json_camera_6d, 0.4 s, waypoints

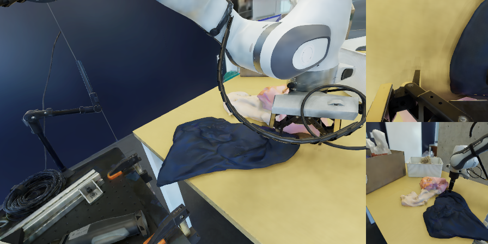R 321 52 493, 23 81 53, -84 -11 53, 85. Camera 374, -22 -84 -49
{"arm": {"position": [0.321, 0.052, 0.493], "rotation": [-0.486, 0.571, -0.662, -0.843, -0.106, 0.528], "gripper": 0.085}}

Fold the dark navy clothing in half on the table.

{"arm": {"position": [0.322, 0.051, 0.496], "rotation": [-0.500, 0.568, -0.654, -0.832, -0.103, 0.546], "gripper": 0.025}}
